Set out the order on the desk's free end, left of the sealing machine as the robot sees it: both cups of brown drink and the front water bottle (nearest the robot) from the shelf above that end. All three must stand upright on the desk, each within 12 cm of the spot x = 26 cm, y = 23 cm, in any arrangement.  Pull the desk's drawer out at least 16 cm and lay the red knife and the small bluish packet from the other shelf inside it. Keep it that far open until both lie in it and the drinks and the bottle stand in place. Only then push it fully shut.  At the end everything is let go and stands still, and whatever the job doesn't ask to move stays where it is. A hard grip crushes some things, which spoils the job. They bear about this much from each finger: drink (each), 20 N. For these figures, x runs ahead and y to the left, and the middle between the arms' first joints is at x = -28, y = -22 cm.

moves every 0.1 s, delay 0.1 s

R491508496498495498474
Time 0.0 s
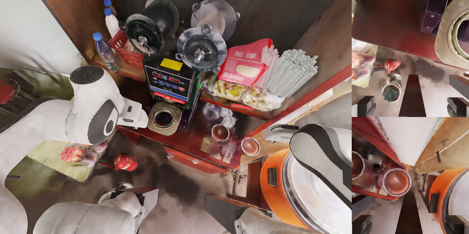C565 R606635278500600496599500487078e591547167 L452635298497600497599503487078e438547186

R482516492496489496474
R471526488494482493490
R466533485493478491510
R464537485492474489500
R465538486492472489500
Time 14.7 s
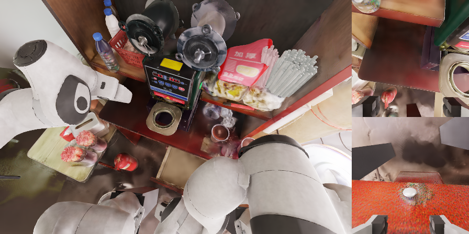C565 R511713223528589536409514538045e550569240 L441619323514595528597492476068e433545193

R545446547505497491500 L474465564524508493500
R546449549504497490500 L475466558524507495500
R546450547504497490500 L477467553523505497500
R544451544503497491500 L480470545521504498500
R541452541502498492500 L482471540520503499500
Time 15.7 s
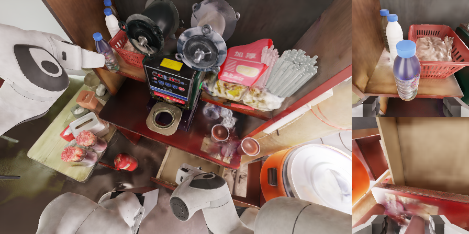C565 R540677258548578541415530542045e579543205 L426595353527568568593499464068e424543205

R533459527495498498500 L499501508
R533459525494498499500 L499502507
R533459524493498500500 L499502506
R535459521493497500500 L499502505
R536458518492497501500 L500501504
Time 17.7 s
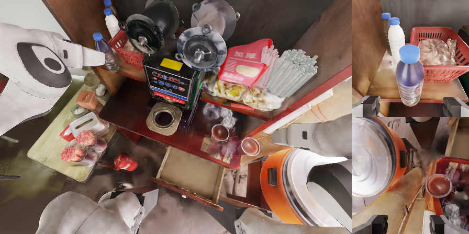C565 R612622273524596515405521522045e611561146 L426595355527567570593500464068e424543208

R540507472499490506500
R525507479500492503500
R513506487500494501500e505519485
R504505493499495499500e506511492
R501504496499496499500
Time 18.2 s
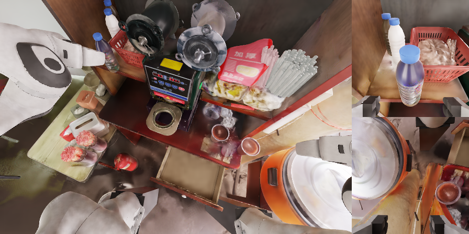C565 R624622266516597517402513516045e612571137 L426595355527567570593500464068e424543208

R500504497498497499500
R500503498498497499500
R500502499499497499500
hold
hold
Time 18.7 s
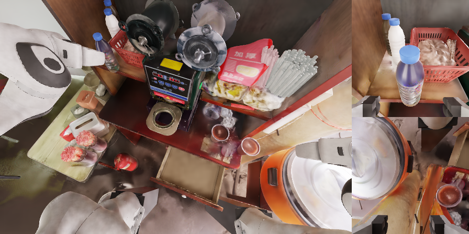C565 R624623265516597516402514513045e613572136 L426595355527566570593500464068e424543207

hold
hold
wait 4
L501502506
L501503512499501500500
L505508521
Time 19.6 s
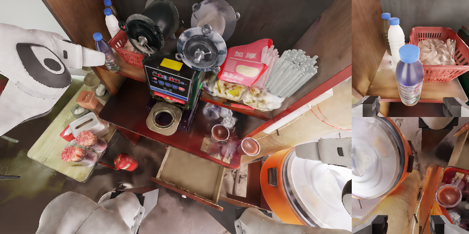C565 R624623265516597516402514512045e614572136 L426595355527567570593500464068e424543207

L507513529
L509514534
L508514537
L506511536
L505509534501499503500
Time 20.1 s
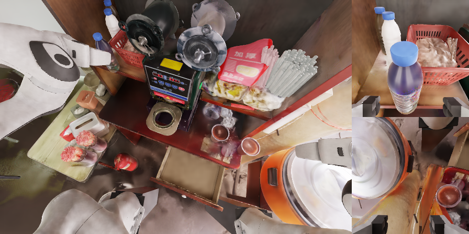C565 R624623265516597516402514512045e614572136 L429600360530567568593497462068e425542215

L503506529501499503500
L502505526501499503500
L500502521501499503500
L499500517501499503500
L498498514501499503500
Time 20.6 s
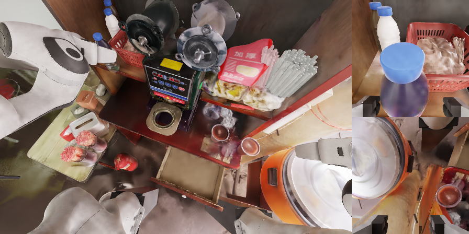C565 R624623265516597516402514512045e614572136 L431603366530567568593498462068e428542222

L499497512
L499497511
L499498511
L499499509
L500500507
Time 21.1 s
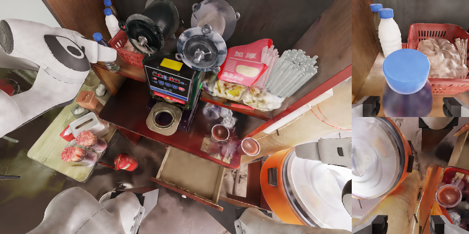C565 R624623265516597516402514512045e614572136 L431603368528567568593499462068e429542223

L500500504
hold
hold
hold
hold
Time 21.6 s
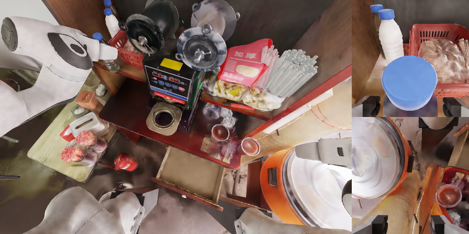C565 R624623265516597516402514512045e614572136 L431603370527568569593501463068e431542225

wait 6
L500500498500500499495
L500500498500500499495
L501500498500500499493
L501501498500500500493
L501501498500500500495
L501501499500500500493
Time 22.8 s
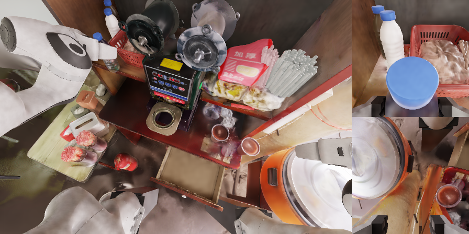C565 R624623265516597516402514512045e614572136 L431602370527567569593500463053e430542225

L501501499500500500495
L501501499500500500493
L501501499500500500506
hold
hold
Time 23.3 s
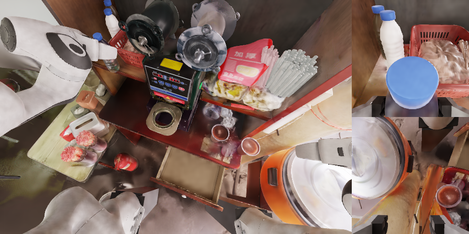C565 R624623265516597516402514512045e614572136 L431602370527567569593500463052e430542225

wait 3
L498492497
L495483495
L489477484
L483472473
L480485463
L480501456
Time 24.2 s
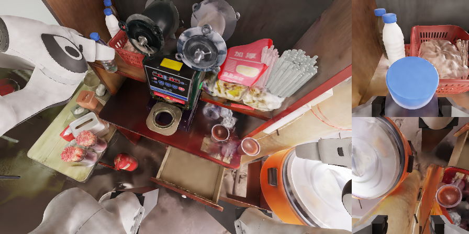C565 R624623265516597516402514512045e614572136 L429600366526567569593502463052e428542221

L485529460
L490549467499501499500
L494559476
L496561484
L498552492502501500500
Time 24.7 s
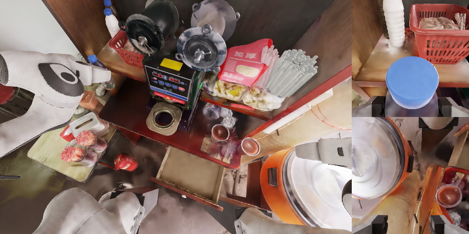C565 R624623265516597516402514512045e614572136 L424616352528569567593499463052e420543214

L498543497503501500500
L497533503504501499500
L496528507504501499500
L496527512504502498500
L496527516504502498500
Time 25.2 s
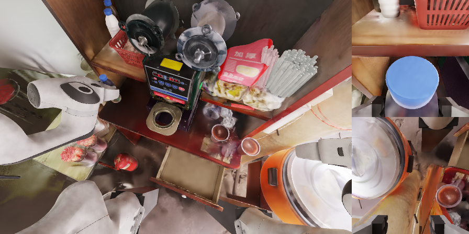C565 R624623265516597516402514512045e614572136 L425637349528570566592500461052e410547223

L496529522504501498500
L496531528504501498500
L497531536504500497500
L497531542505500497500
L498527548505500498500
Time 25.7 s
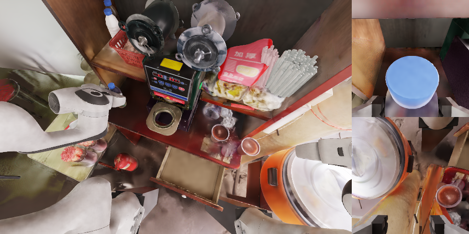C565 R624623265516597516402514512045e614572136 L427654351530571564591499459052e396557236

L499525552506500498500
L499521553506500499500
L499518554506499499500
L497514552506499500500
L495512550506498500500
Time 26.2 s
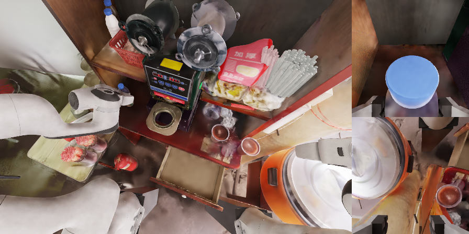C565 R624623265516597516402514512045e614572136 L432668362533570563590497456052e389571252

L491507541506498501500
L487504532506498501500
L485501526505498501500
L483499522505497501500
L483498521505497501500
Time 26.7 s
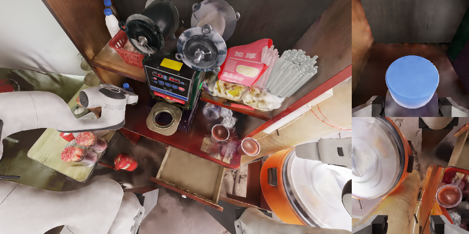C565 R624623265516597516402514512045e614572136 L434676368534570563590496456052e387579261

L484496521506498501500
L485496521506498502500
L485495521505498502500
L485497520505498501500
L485499519504498501500
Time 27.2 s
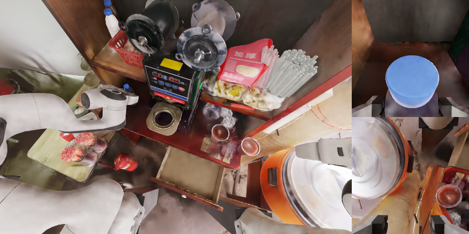C565 R624623265516597516402514512045e614572136 L434678369533569564590497456052e386582262

L485500518504498501500
L485501518504498501500
L484501517504498501500
L484501517504498501500
L484501517504498501500
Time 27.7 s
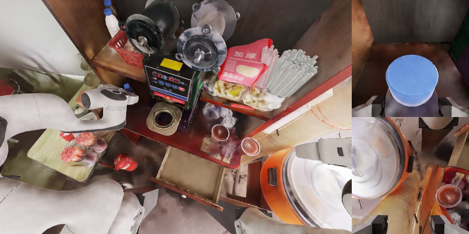C565 R624623265516597516402514512045e614572136 L434678369533569564590498456052e386583262

L484501517503497501500
L484501516503497501500
L483501516503497501500
L483501516503497501500
L483501516503498501500
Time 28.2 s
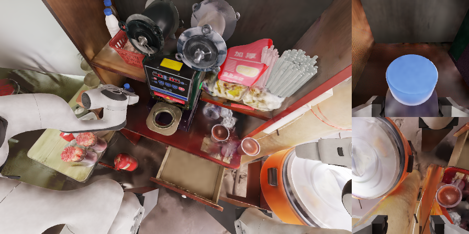C565 R624623265516597516402514512045e614572136 L435678369533569565590498456052e385583262

L483501516503498501500
L483501516503498501500
L483501516503498501500
L483501516503498501500
L483501516503498501500
L500500500500500500500
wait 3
L497500502
L497500502
L497500502
L497500502500500500525
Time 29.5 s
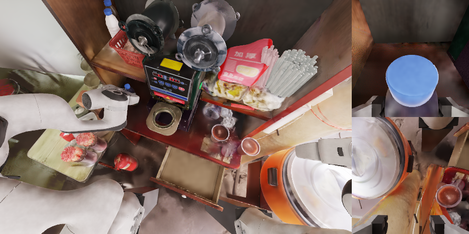C565 R624623265516597516402514512045e614572136 L435678369533569564590498456052e386583262

L497500502500500500525
L497498503500500500516
L496495505
L496494506
L496494505
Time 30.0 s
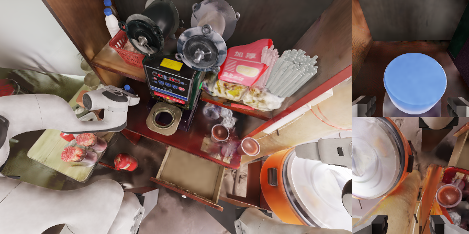C565 R624623265516597516402514512045e614572136 L436680368533570564590498455077e386583263

L496495504
L497496502
L493495489
L488493477
L482486462
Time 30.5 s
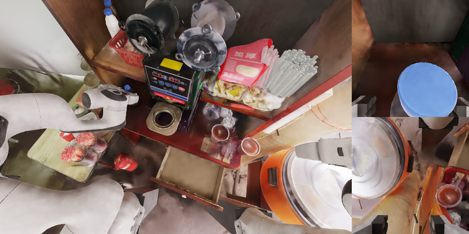C565 R624623265516597516402514512045e614572136 L434678369533569564590498456077e386582261

L479479450
L494466444499503497500
L510455443497506494500
L529450445495508494500
L538451447492508495500
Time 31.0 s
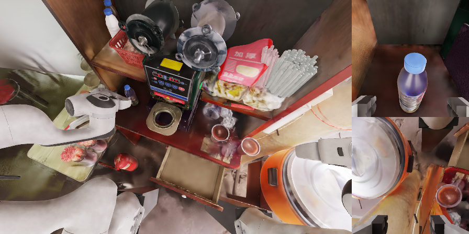C565 R624623265516597516402514512045e614572136 L430667356539566564588493453077e382574245

L542459451490507497500
L541467455488505500500
L538476462488504502500
L536482467488503503500
L534486472489501504500
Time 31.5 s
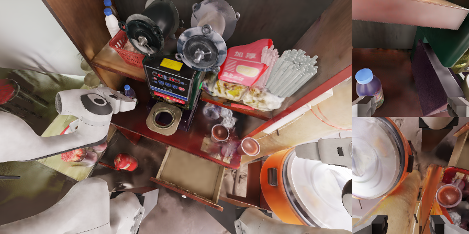C565 R624623265516597516402514512045e614572136 L447650342550569552582482445077e397555228

L534488476490500504500
L534489479491499505500
L535490481492499505500
L535491482493498506500
L536491482494498507500
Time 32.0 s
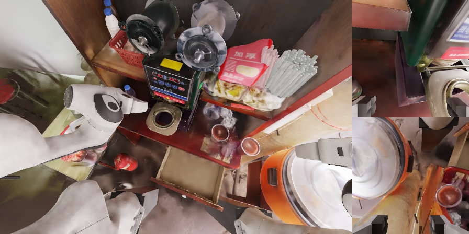C565 R624623265516597516402514512045e614572136 L460645334549576542581477447077e413546222

L536491482495498508500
L536491482496497508500
L536490482498497508500
L537489483499497508500
L538488484500497507500
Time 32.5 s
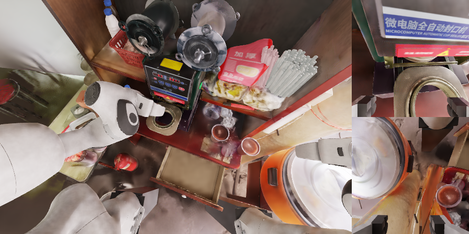C565 R624623265516597516402514512045e614572136 L476643326541584535585479451077e425542217

L538487484501496507500
L539487484503496507500
L539487484504496507500
L540488483505496506500
L540488483506496505500
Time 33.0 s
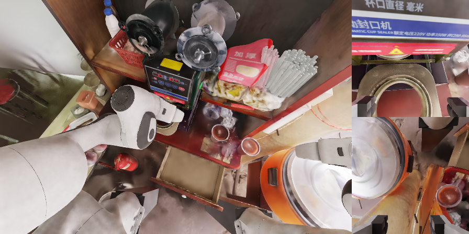C565 R624623265516597516402514512045e614572136 L494642317530589535589487456077e435541212

L540488482507496505500
L540488481508496505500
L541488480510496504500
L541487480511497503500
L542485480512497502500
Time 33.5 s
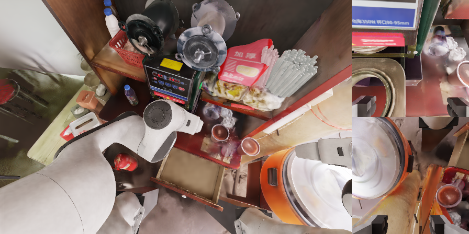C565 R624623265516597516402514512045e614572136 L510642307521590538592495461077e444541206

L542484480513497502500
L541485480515497501500
L541487479515498500500
L540489479516498500500
L540490479517499499500
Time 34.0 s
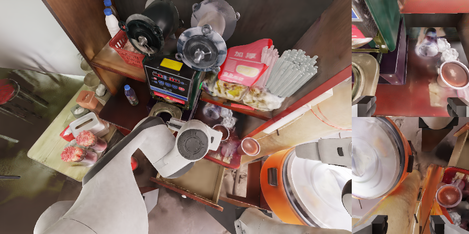C565 R624623265516597516402514512045e614572136 L524642298516587546594502465077e452543199

L540493479518499499500
L540495479518500498500
L542499479519500498500
L543503480520501498500
L546509481521501497500
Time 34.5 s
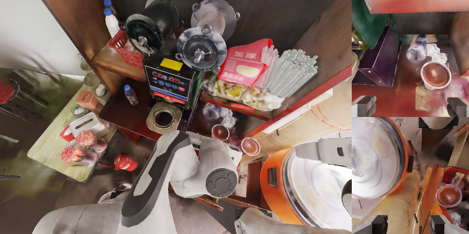C565 R624623265516597516402514512045e614572136 L539645286515579560595505470077e464551186

L548514482522502497500
L553523483524503496500
L557530485525504495500
L560539489524505494500
L561546493524506493500
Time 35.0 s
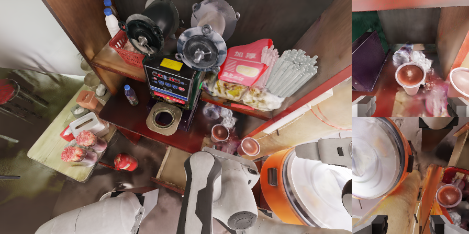C565 R624623265516597516402514512045e614572136 L557653275519565573595505470077e478567170

L558550498523507493500
L556552502521508493500
L551551505519510493500
L548550507517511493500
L542547508514511494500
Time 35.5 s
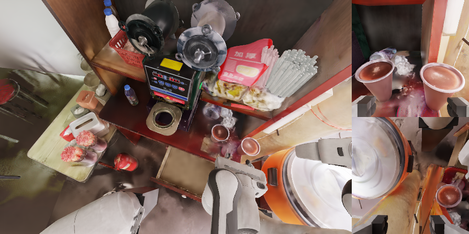C565 R624623265516597516402514512045e614572136 L575668271528550582594502467077e492595159

L539545508512511494500
L534541508510511495500
L530538508509510495500
L521529507507508497500
L513521507505507498500
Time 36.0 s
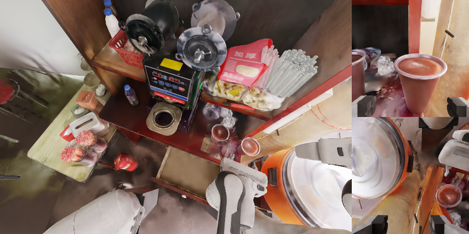C565 R624623265516597516402514512045e614572136 L587682271538538585591499459077e498620158

L508515506504506499500
L505511505502505500500
L504510505502504500500
L503510504501504500500
L502509504501504501500
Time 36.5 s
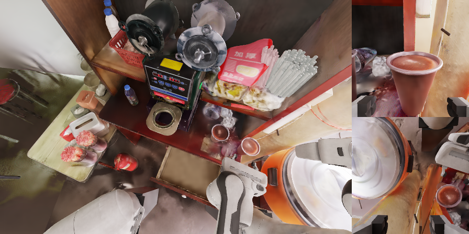C565 R624623265516597516402514512045e614572136 L590684272541535585590499457077e498627159

L501508504501503501500
L501504502
hold
L501499498
L500498498
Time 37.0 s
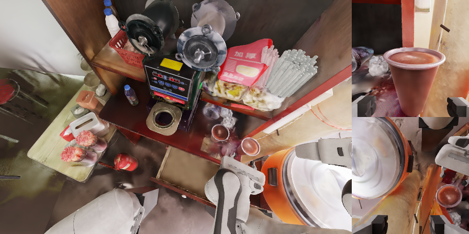C565 R624623265516597516402514512045e614572136 L590687273543534584589499454077e499631160

L499498498
L499498499
L499498499
L499498499
L499498499
L499498499
L499498499
L498498499
L498499500
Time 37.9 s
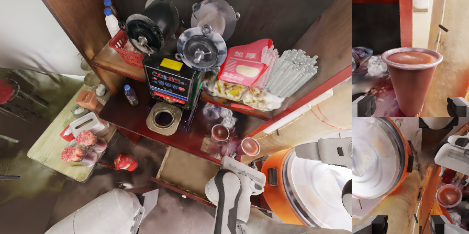C565 R624623265516597516402514512045e614572136 L591686273544534583589499454077e499630160

L498499501
L497499501
L498500501
hold
hold
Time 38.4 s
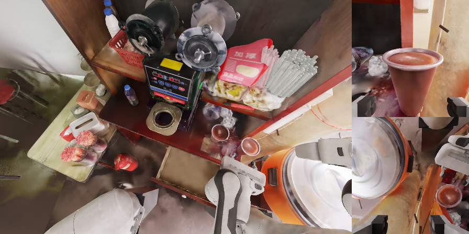C565 R624623265516597516402514512045e614572136 L590686273543534583589499454077e499630160

hold
L503502503501499501500
L506504507501498501500
L510508515501496501500
L514513521501495501500
L515512519501496501500
L516514520501497501500
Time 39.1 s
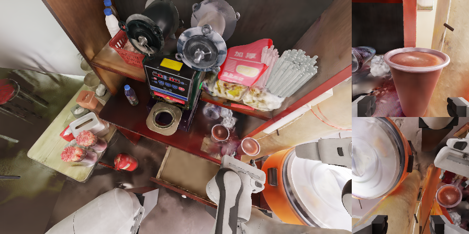C565 R624623265516597516402514512045e614572136 L591687276540535585590500457077e501630162

L515515519502497500500
L514515516
L513515515
L512514513502498500500
L511513513
